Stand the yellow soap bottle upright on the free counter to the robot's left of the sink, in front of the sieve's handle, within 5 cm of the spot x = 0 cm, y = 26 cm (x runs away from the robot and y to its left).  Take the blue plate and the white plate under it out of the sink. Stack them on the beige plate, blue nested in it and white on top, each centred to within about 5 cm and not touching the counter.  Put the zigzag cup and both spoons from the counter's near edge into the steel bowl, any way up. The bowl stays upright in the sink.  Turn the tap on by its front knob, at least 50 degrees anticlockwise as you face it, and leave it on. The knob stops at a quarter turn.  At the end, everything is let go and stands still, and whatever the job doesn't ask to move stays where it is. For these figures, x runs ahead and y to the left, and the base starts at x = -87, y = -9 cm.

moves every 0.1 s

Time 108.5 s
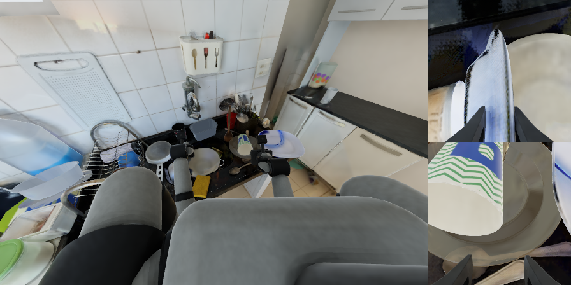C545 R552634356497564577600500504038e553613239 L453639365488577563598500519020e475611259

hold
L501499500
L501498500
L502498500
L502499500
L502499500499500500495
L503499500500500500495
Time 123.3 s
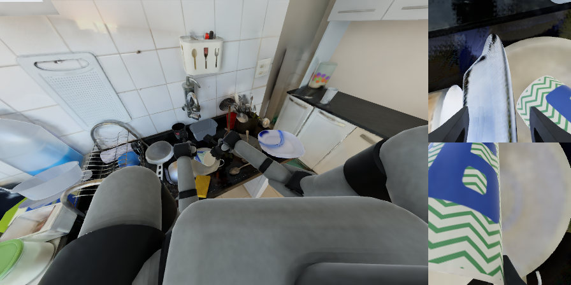C545 R492647365458586528556501583006e563592288 L455639368487577563598501520045e477610260

R490522501
R492519499
R493513500
R495512500
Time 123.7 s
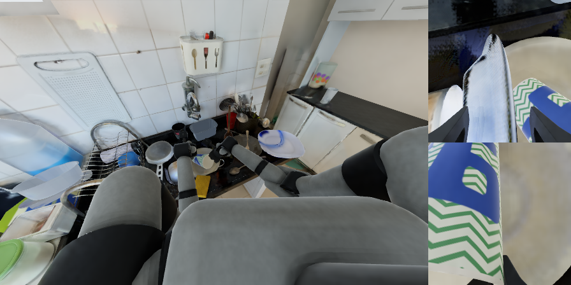C545 R489655365458586527555501584006e560592288 L455639368487577563598501520045e477610260

R497509501
R497507501
R497505502
R498505502
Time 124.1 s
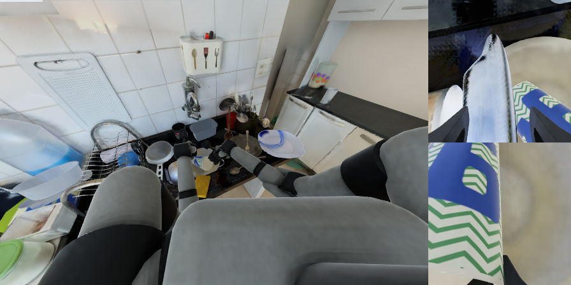C545 R488659364457586526554501584006e558593288 L455639368487577563598501520045e477610260

R498505503
R499505503
R500502503
R500499503
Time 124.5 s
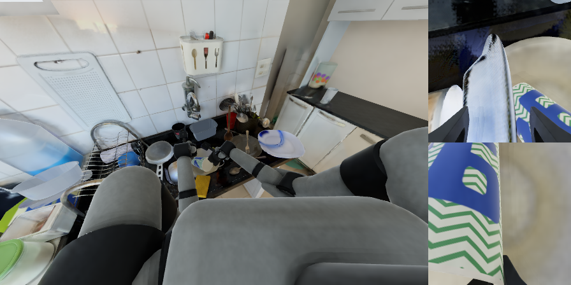C545 R488661364457587526554501584006e557593288 L455639368487577563598501520045e477610260

R500497503
R500497503
R500497503
R500498502
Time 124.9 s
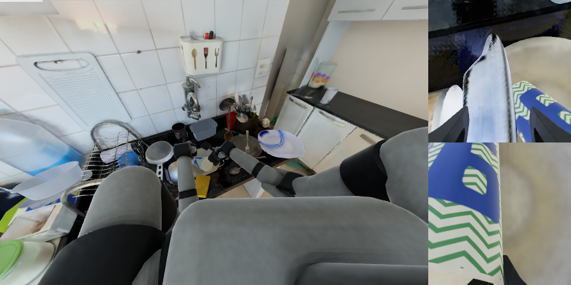C545 R488661365458586527554500584006e557593288 L455639368487577563598501520045e477610260

hold
hold
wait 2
R500499500500500500526
R500499500500500500526
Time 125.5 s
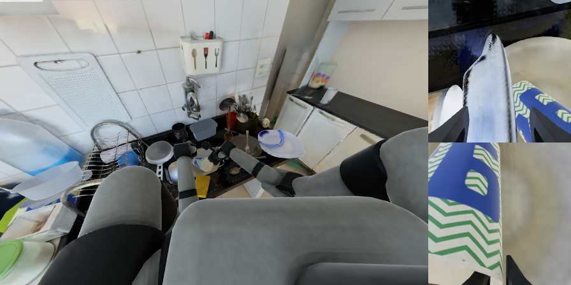C545 R488661365458586528555500584019e557593288 L455639368487577563598501520045e477610260

R500500500500500500520
hold
hold
hold
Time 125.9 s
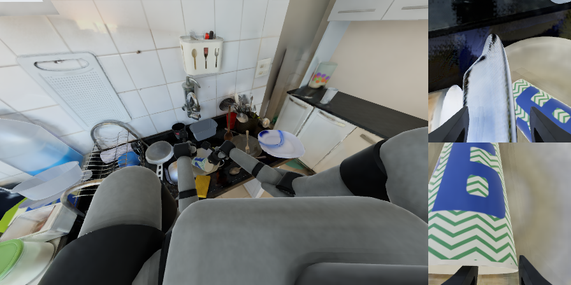C545 R488661365458586528555500584030e557593288 L455639368487577563598501520045e477610260

hold
R503491497 L500497499
R507483495 L500495499
R513474492500498500492 L500493499
R519475487499497500491 L500491500
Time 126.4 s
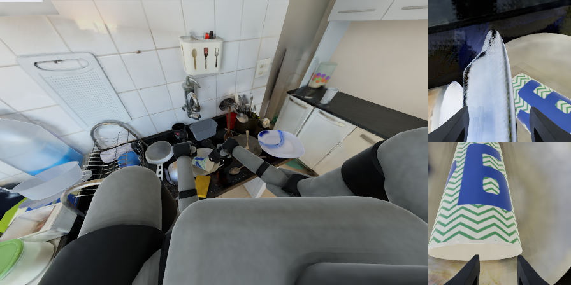C545 R491653363456585528555500584025e562593286 L456639367487577562598501520045e477610260

R517482489499497500494 L501492500
R521485490500493500500 L501491499
R526486485500488501500 L500488499
R526489488501490501500 L499489500
